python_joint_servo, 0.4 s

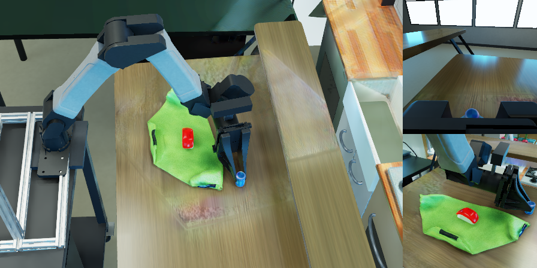R joints 6 129 65 27 80 36, 443 -121 22, 23 -97 -11, -97 -24 2, 18. Camera 327 -878 1148, 2 62 -79, 100 -3 0
arm.servo_j([0.096, 2.259, 1.139, 0.472, 1.397, 0.623])
arm.gripper.move(0.018)

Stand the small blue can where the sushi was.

arm.servo_j([0.096, 2.262, 1.123, 0.514, 1.384, 0.599])
arm.gripper.move(0.060)
